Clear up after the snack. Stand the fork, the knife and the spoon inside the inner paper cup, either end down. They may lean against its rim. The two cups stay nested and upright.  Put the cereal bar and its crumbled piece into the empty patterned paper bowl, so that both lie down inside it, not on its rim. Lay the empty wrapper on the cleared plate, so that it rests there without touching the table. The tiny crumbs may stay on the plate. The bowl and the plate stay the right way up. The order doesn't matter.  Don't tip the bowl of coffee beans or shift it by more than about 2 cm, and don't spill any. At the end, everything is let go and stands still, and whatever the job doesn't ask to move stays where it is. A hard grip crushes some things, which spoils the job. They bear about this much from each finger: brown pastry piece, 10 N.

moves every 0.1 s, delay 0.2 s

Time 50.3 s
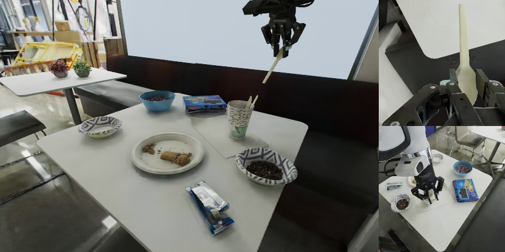C526 R578515419527595518445499584030e615391321

R499501500
hold
hold
hold
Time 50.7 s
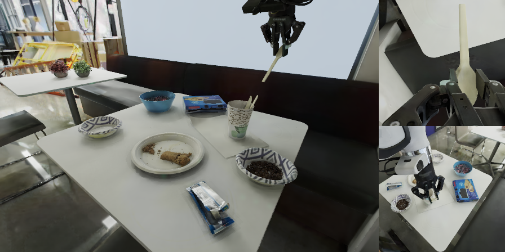C526 R577515419527595518445499584030e615391321

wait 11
R487497494503502495490
R475494486506504490490
R471494484506504490490
R464493481507505488490
